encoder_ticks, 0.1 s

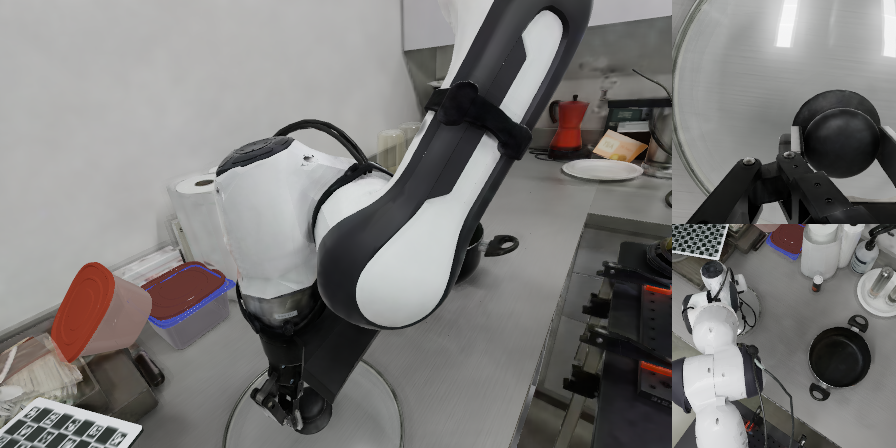R joints 36 41 5 -105 -9 146 42, 482 430 84, 2 0 -100, -10 99 0, 47. Camera 238 591 484, 61 -65 -44, -76 -64 -11
2462,2513,2109,852,1943,3708,2529,47

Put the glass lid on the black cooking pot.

2411,2366,2131,774,1985,3627,2467,7
